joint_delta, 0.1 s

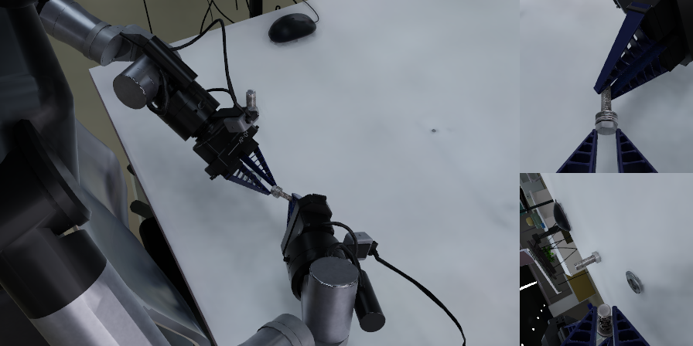R joints -24 -38 32 -73 -119 46 -77, 400 -58 88, 35 84 -41, -43 -25 -87, 15. L joints -26 44 -54 -101 48 16 101, 374 -13 91, 45 -76 -47, -86 -51 0, 18. Camera 53 -634 1038, 27 55 -79, 90 -44 0

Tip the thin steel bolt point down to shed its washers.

R514477495475497503510524 L500500500500500500500482
